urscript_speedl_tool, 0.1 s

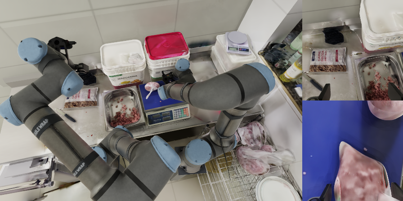R 145 988 689, -7 98 21, -30 -22 93, 88. L -364 606 509, -5 88 47, 100 2 8, 88. Camera 1122, -1 87 50, 100 1 0

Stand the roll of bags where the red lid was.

speedl(in_tool([-0.001, 0.002, -0.172, 0.00, 0.00, 0.00]), a=5) # right
rq_move(0) # right
speedl(in_tool([0.000, 0.000, 0.000, 0.00, 0.00, 0.00]), a=5) # left
rq_move(0) # left
